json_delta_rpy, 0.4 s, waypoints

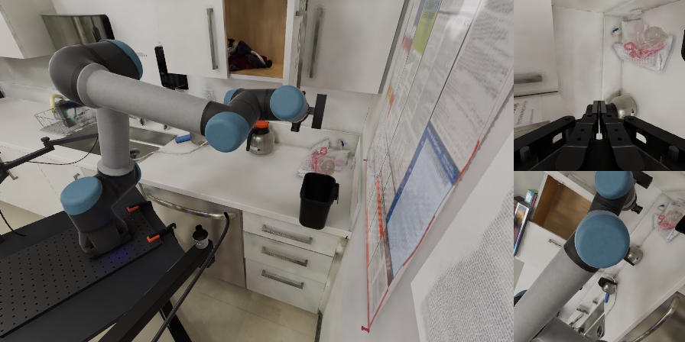R 640 -336 467, 78 46 -42, -37 -21 -91, 1. Camera 15 -805 770, 55 60 -57, 74 -67 0

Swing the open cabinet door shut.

{"arm": {"position": {"x": 4.4, "y": 4.1, "z": 31.8}, "rotation": {"roll": -0.4, "pitch": -0.2, "yaw": -0.1}, "grip": 0.00}}
